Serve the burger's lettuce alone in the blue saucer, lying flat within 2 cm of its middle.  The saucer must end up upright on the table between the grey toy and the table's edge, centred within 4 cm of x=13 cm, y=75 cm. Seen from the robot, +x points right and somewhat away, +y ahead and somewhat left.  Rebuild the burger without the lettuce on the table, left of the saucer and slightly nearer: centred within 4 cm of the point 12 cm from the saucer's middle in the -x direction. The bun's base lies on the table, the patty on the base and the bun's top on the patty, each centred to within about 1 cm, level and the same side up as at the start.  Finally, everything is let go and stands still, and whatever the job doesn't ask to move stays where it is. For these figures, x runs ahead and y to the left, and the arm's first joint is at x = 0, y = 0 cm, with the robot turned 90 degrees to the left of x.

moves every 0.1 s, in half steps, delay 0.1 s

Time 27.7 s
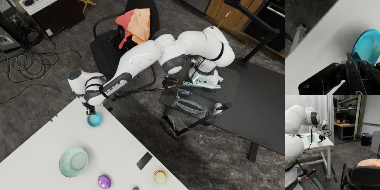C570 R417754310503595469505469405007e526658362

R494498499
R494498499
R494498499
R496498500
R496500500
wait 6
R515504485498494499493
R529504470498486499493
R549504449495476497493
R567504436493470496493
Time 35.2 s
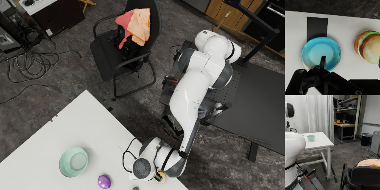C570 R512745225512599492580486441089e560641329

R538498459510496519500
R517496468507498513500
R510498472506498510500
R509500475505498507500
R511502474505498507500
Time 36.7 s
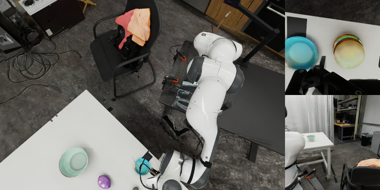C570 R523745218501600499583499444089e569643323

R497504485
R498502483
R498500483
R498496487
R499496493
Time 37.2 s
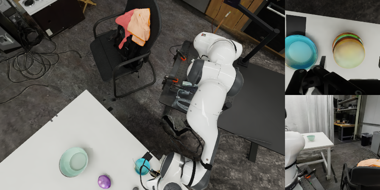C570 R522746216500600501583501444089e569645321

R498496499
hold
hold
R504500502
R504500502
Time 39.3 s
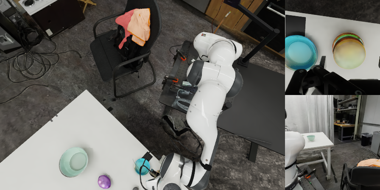C570 R523748217500600501582500443087e569646321

R497574492
R497574489
R496554486
R494540486
R495532484
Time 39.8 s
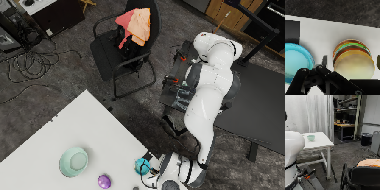C570 R523759218501600502582500443084e568649319

R495524484
R495518484
R495514484
R495512484
R495510484
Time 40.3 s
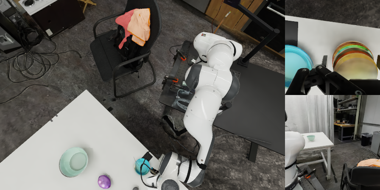C570 R523760218501600501582500443084e568651319

R494510486
R495508488497498501460
R496504491500498500460
R497500494500498500460
R499498497500500500460
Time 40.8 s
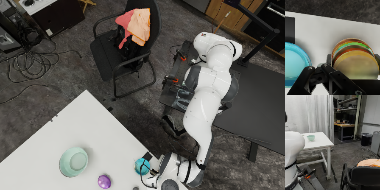C570 R522762216500600499583500444071e568652318

R499500502501500498460
R500498504503500499460
R502486505
R502474505
R502466505
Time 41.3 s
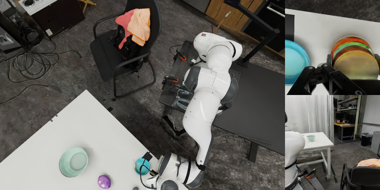C570 R522761215500600500583500444071e568653318

R502460505
R503466508
R503474511
R505480512
R506484514
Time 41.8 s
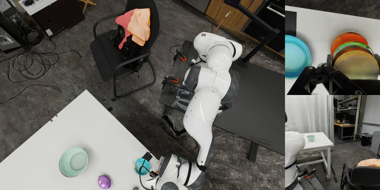C570 R522758215500600500583500444071e568652318

R505488512
R505492512
R503496511
R503500508
R502500505
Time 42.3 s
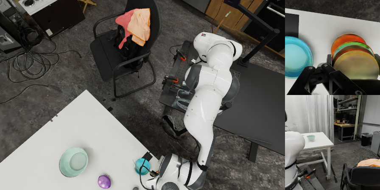C570 R522756216500600501583500444071e568650319

hold
hold
hold
R497502496
R497502496
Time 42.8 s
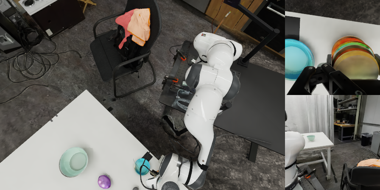C570 R523756217501600501583500444071e568650319

R497502496
R497502496
R497502496
R497502496
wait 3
R483502507
R467500516
R444498529
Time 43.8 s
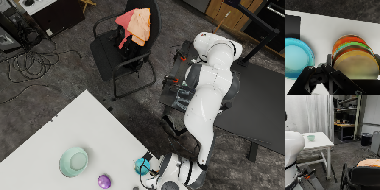C570 R521756217500600501583500444071e567650320

R430498538
R424496541
R423494543
R428494541
R434492540
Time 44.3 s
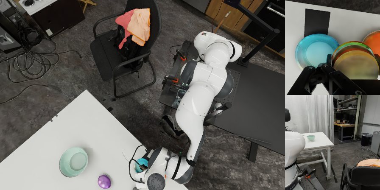C570 R506756225500600500583500444071e562650322

R454492528
R462500521
R468504517
R472508515
R479518509
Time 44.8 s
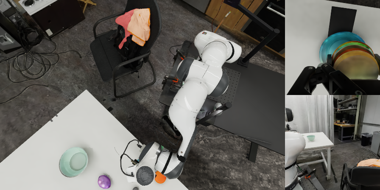C570 R498756230500600500583500444071e559650325

R486524504
R494528499
R496530495
R496524495
R496522495
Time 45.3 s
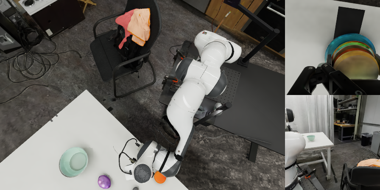C570 R497760231500600501583500444071e558651325

R497520494
R497520494
R497516494
R497512494
R495508493
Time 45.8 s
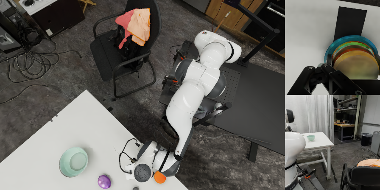C570 R497762231501600501583500444071e557652324

R495506493
R495504493
R495504493
R497502494
R498502495
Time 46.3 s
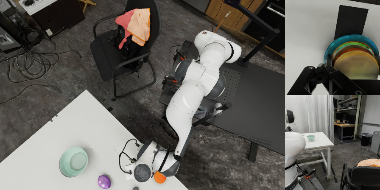C570 R496763231500600500583500444071e557653324

hold
hold
hold
R503500504
R503500504
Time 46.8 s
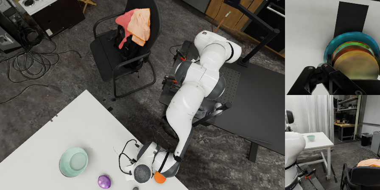C570 R496763230500600500583500444071e558654323

R503500504
R503500504
R503500504
R503500504
R503500504
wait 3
R501500503500500500514
R501500503500500500511
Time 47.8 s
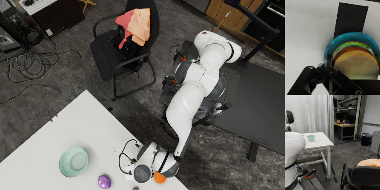C570 R496763230500600500583500444071e558654323

R501500503500500500511
hold
R499496497
R498490495
R498490495
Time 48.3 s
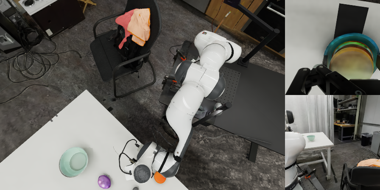C570 R496763230500600501583500444082e558654323

R498490495
R498490495
R498490495
R498488495497500501460
R498490495497500501460
R500492496498500499460
R501494498500500500460
R502498501500500500460
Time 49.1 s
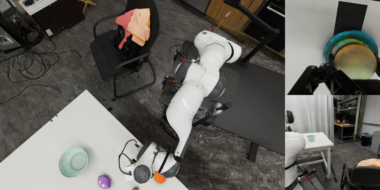C570 R496762229500600500583500444066e558654323

R502500501500500500460
R502488501500500500460
R502474501
R502466501
R503462504
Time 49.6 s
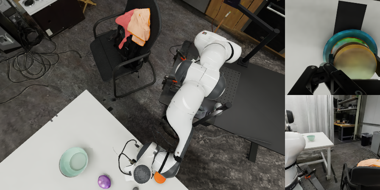C570 R496760229500600500583500444066e558653324

R503472504
R504484505
R504494505
R504500505
R504500505
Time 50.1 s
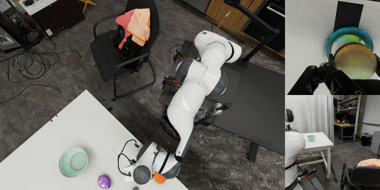C570 R496756229500600500583500444066e558651324

R504500505
R504500505
R503500504
R503498504
hold
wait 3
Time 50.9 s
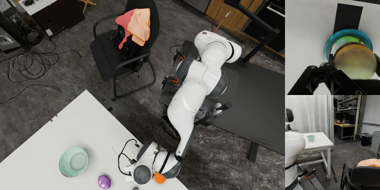C570 R496756230500600500583500444066e558651324

hold
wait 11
R514500491
R530500482
R551498472
R565498466
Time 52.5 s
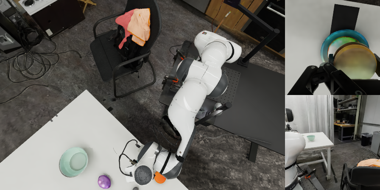C570 R499756228501600500583499445066e560650324

R575496465
R578494464
R576494468
R567494472
R545496483
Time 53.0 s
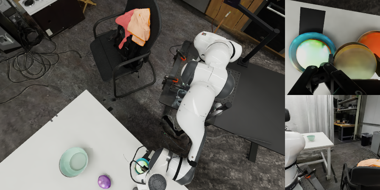C570 R514756220501600499584498446066e564650321

R536500487
R530502491
R528504490
R520504492
R514508496
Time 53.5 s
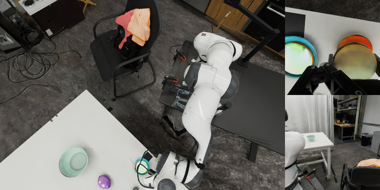C570 R521756217502600499584498445066e567649320

R508514497
R505518498
R505520498
R502522496
R500526496
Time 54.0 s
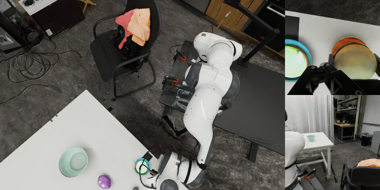C570 R523758217502600500584498445066e568649320

R498524495
R496522495
R496516495
R497512494
R497510494
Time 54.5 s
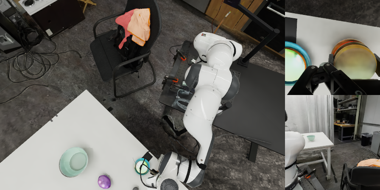C570 R523760217502600500584498445066e568650319

R497510494
R497508494
R496506495
R496504495
R495500497
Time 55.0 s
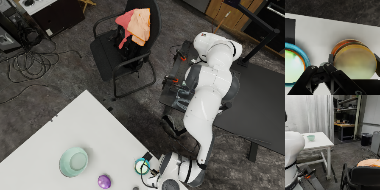C570 R523761217500600500583500444066e568651319

R495498497
R496500498
hold
hold
R497500501500500500523
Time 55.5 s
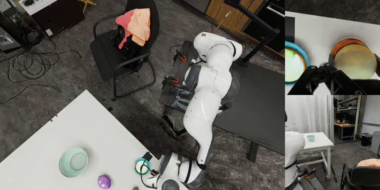C570 R523761216500600500583500444066e568651319

R499498502500500500523
R501478503500500500523
R502460501501500498516
R503430504501500498507
R505408507
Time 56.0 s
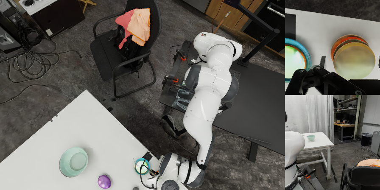C570 R522758215499600499583500444089e568650319

R507400513
R510402516
R511422517
R511440517
R511464517
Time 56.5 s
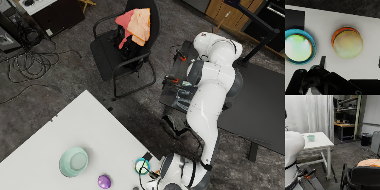C570 R521743214499600498583500444089e569645321

R510482516
R510490515
R510492515
R510492515
R510492515
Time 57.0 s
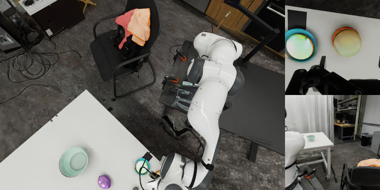C570 R522741215499600499583500444089e569644322

R509492514
R508492511
R507494508
R506498505
R504500505
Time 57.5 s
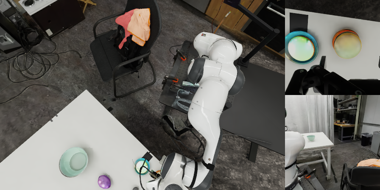C570 R522740216500600500583500444089e570643322

R504502502
hold
hold
hold
R499500497
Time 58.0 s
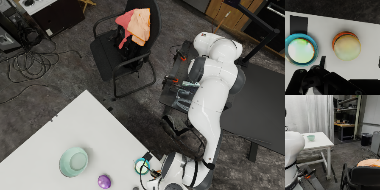C570 R523740217500600500582500443089e570642323

hold
hold
hold
hold
hold
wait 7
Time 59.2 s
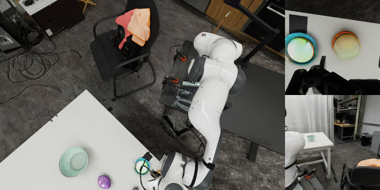C570 R523740217500600500583500444089e570642323

hold
hold
hold
hold
hold
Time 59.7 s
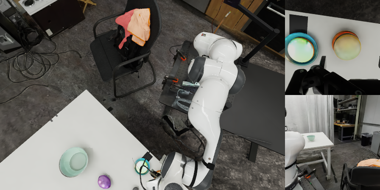C570 R523740217500600500583500444089e570642323

hold
hold
hold
hold
hold
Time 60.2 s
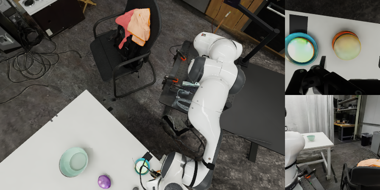C570 R523740217500600500583500444089e570642323

done
